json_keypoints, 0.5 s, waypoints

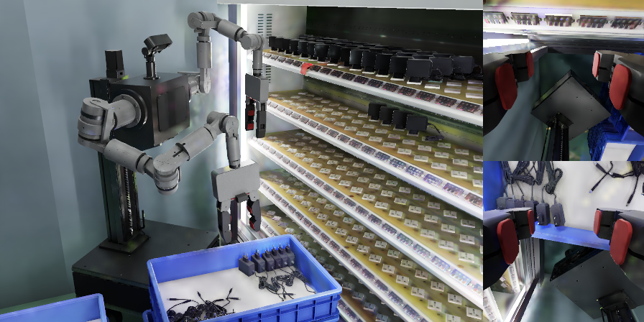R 459 -174 222, 4 11 -99, -67 -73 -11, 106. L 308 447 445, -3 2 -100, 66 -75 -3, 106. Camera 986 -1615 1076, -32 88 -34, 94 34 0
{"right": {"points": [454.9, -187.4, 341.0, 501.6, -127.9, 228.5, 416.7, -219.9, 215.1]}, "left": {"points": [310.9, 445.4, 564.5, 349.2, 400.0, 442.7, 265.9, 494.5, 446.5]}}

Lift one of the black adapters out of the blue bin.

{"right": {"points": [471.2, -141.5, 303.2, 508.1, -88.8, 183.9, 426.2, -184.6, 182.8]}, "left": {"points": [310.6, 445.4, 564.4, 349.0, 399.9, 442.6, 265.8, 494.4, 446.2]}}
